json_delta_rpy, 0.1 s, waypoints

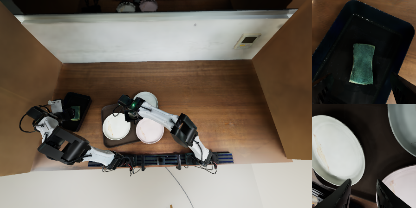R 242 181 91, -5 30 -95, 18 -94 -30, 35. L 292 583 108, 55 13 -82, 23 -97 0, 78. Camera 21 32 913, 36 -1 -93, -3 -100 0

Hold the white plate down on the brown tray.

{"right": {"position": {"x": -1.3, "y": 7.8, "z": 2.4}, "rotation": {"roll": 0.9, "pitch": 0.5, "yaw": 0.2}, "grip": 0.36}, "left": {"position": {"x": 0.1, "y": -0.8, "z": 0.4}, "rotation": {"roll": -0.2, "pitch": 0.1, "yaw": 0.0}, "grip": 0.83}}
